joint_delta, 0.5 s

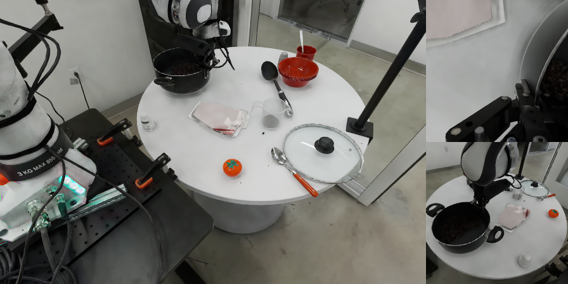R joints 9 44 3 -108 1 150 2, 599 139 82, -4 5 -100, -15 99 5, 4. Camera 49 -466 604, 45 48 -76, 69 -72 -4

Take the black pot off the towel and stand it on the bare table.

R503508499507500519514532
